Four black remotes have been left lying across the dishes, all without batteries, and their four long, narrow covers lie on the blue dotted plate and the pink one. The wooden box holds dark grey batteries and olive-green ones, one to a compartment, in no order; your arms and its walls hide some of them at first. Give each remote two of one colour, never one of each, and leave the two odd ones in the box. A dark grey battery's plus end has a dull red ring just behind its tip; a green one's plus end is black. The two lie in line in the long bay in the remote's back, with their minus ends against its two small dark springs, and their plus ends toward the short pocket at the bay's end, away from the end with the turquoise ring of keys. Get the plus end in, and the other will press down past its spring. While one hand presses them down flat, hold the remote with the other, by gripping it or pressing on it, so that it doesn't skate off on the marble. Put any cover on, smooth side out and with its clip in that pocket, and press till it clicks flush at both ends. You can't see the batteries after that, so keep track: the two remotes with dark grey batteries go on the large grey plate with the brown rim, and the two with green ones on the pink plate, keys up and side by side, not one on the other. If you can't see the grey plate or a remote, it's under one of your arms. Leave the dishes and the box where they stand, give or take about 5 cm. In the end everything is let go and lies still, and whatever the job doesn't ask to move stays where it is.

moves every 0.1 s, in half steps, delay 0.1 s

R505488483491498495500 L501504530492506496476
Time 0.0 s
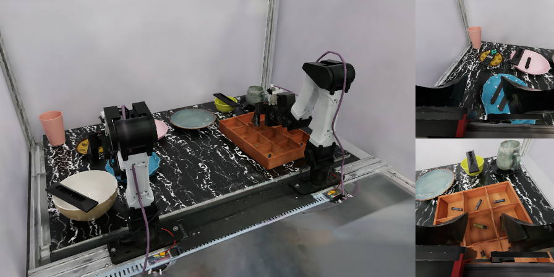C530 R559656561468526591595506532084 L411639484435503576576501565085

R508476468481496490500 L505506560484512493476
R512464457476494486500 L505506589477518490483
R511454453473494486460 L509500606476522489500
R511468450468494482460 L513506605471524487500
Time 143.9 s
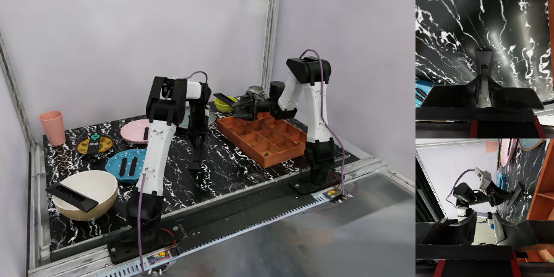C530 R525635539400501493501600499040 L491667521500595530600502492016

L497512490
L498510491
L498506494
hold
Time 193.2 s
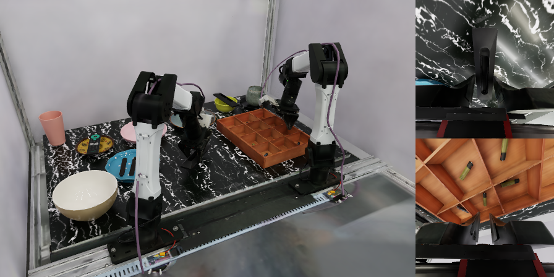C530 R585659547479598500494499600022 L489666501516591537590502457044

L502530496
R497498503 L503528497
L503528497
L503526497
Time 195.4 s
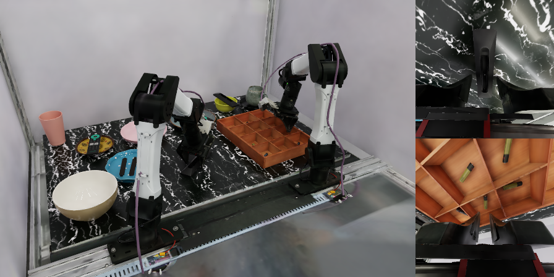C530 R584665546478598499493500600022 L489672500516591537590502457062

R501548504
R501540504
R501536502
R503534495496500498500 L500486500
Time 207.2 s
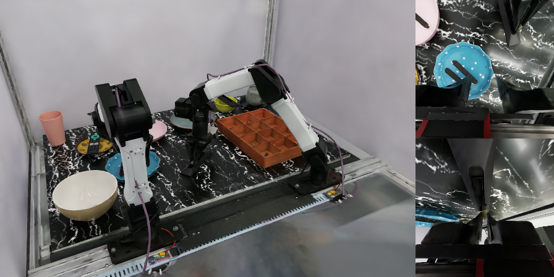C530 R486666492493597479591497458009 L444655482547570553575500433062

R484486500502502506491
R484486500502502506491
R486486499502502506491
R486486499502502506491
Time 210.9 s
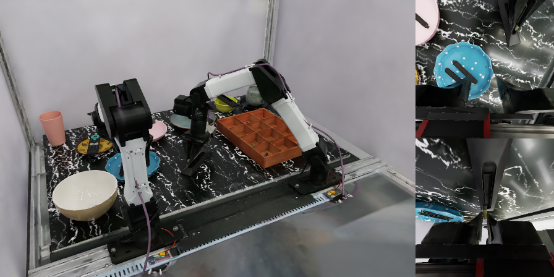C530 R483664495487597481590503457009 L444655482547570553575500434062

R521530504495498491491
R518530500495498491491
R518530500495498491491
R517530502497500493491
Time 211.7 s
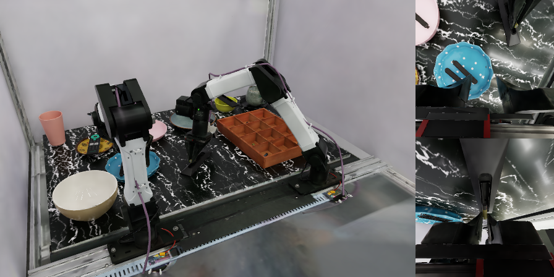C530 R485667495490597480590501457009 L444655482547570553575500434062

R503510497
R502506499
hold
hold
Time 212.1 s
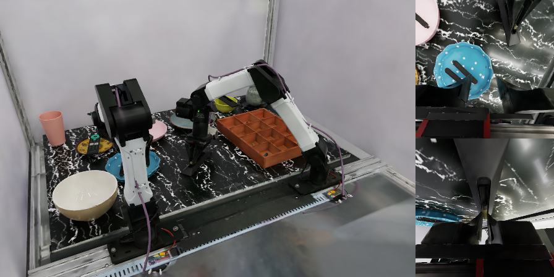C530 R485668495490597479591500458009 L444655482547570553575500434062

hold
R501496502
R501494502
R501494502502500499514
R501494502502500499511
R501494502502500499510
R501494502
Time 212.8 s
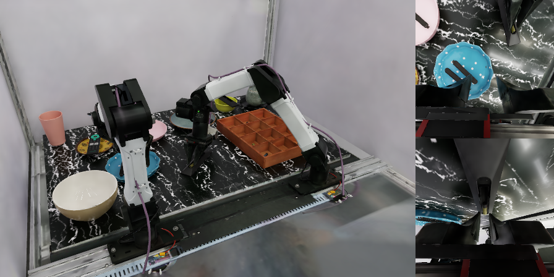C530 R485668495490597479591500458020 L444655482547570553575500434062

R501494502
R501494502
R498480501
R496466501
R491436502
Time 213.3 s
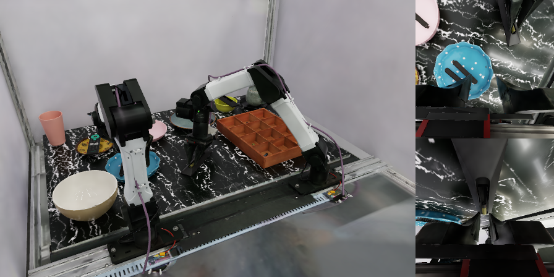C530 R486667495491597478591499458020 L444655482547570553575500434062

R490416503
R506396508506490501500
R527384511510478500500
R562412522514470499500
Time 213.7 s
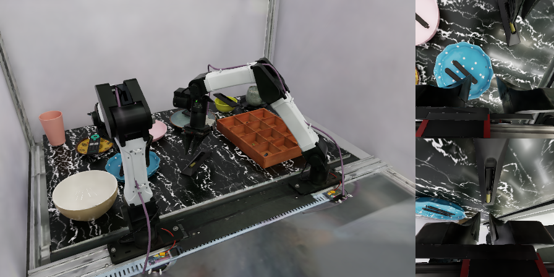C530 R483655496489597480592502460020 L444655482547570553575500434062

R588440532517464499500
R599462536517464499500
R600468540520462502500
R592472541522460505500
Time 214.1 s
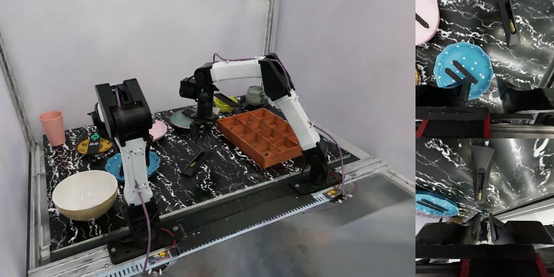C530 R496650501494598484597502474020 L444655482547570553575500434062

R588478539522460508500
R584480543523458510500
R579480549524458511500
R573482549526458513500
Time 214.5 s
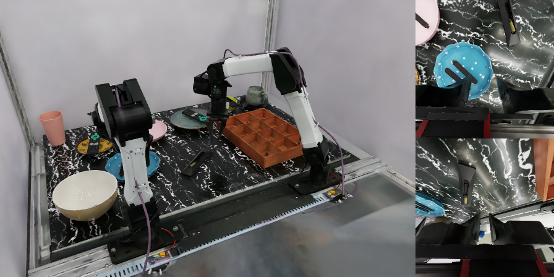C530 R512648507496599489600503493020 L444655482547570553575500434062

R574484550526458513500
R577486551527458511500
R573486552527458511500
R574486553527458511500
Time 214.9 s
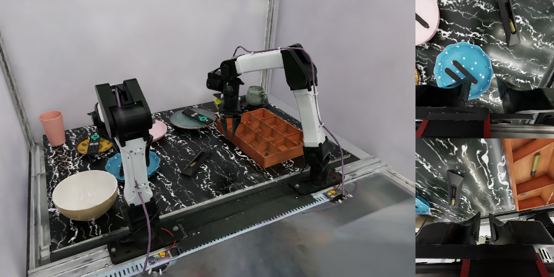C530 R523648512496600494600505508020 L444655482547570553575500434062

R574486553527456511500
R573488552526458510500
R574488553528456509500
R574490553528456509500
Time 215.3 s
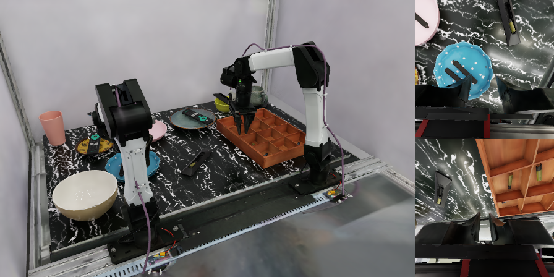C530 R536647518493600500597506525020 L444655482547570553575500434062

R573492552528456509500
R574490553528456509500
R575490555529456507500
R571490553529456507500
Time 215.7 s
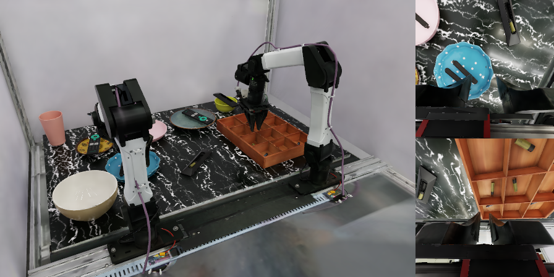C530 R550647525490599506590506544020 L444655482547570553575500434062

R571496553529456507500
R568502553529454507500
R563506552528456509500
R540502543523464507500
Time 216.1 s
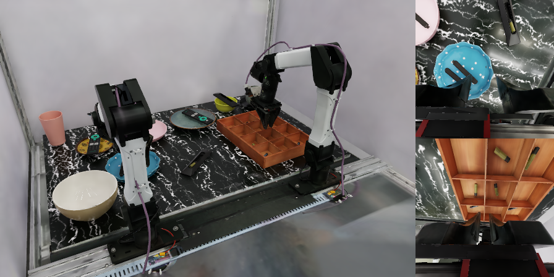C530 R562649530489599511582503557020 L444655482547570553575500434062

R515512531520470509500
R496520524519474510500
R493528516519478510500
R490524519519482510500
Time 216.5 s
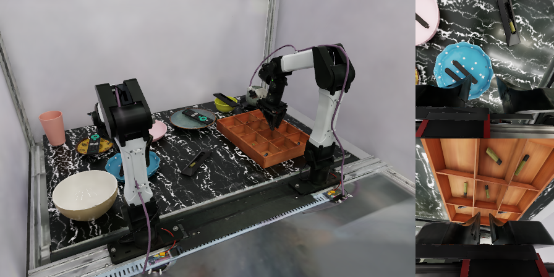C530 R566654531487598513574501567020 L444655482547570553575500434062

R489516522519486510500
R487510526517488512500
R488508523517490512500
R488508520516490510500
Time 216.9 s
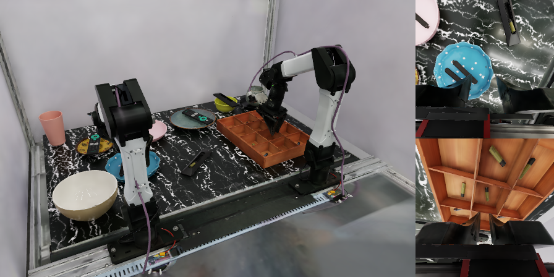C530 R566657532485598515571500570020 L444655482547570553575500434062

R488510517515492509500
R488504517513492510500
R488500517513494510500
R488496517513496510500
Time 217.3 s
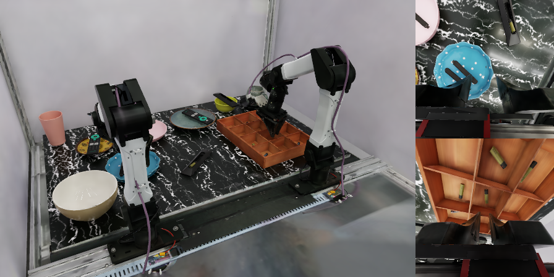C530 R567659532484598516569500572020 L444655482547570553575500434062

R489494514512498508500
R487492513510498510500
R489490512510498510500
R489490512509498508500
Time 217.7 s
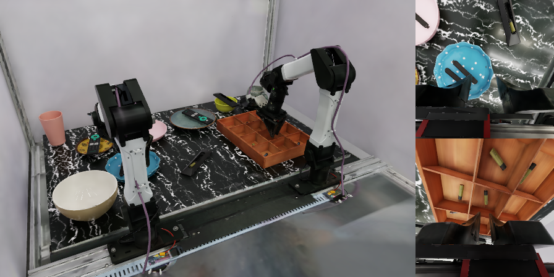C530 R566660533483597516569499573020 L444655482547570553575500434062

R490492510509498508500
R492494509507498505500
R495498504
hold
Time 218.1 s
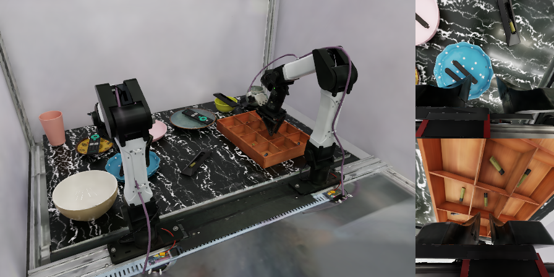C530 R565658534480596520568499573020 L444655482547570553575500434062

hold
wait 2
R501526502495498494500
R500544503491494489500
R498550504488492489500
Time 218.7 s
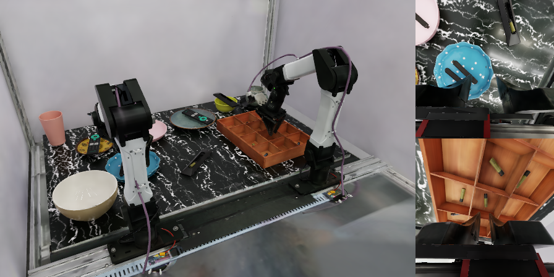C530 R565659535480596520568499574020 L444655482547570553575500434062

R503556503490494488500
R503548503495496491500
R503534503499498493500
R501534502
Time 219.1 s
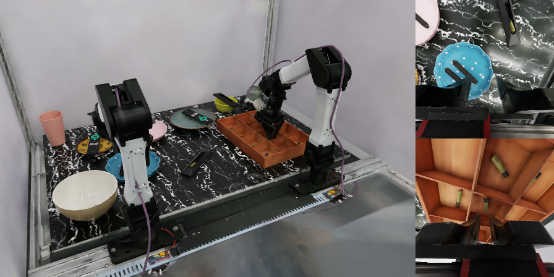C530 R565666535482597516566500575020 L444655482547570553575500434062

R500532503
R501532502498498494500
R500530500498498494500
R502530499498498494500
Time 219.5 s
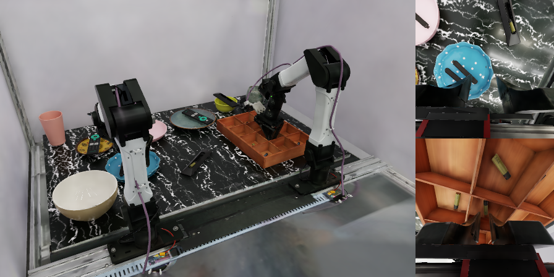C530 R565669535482597516566500575020 L444655482547570553575500434062

R503528495497498493500
R505528491494498492500
R507526489494500492500
R507520492494500492500
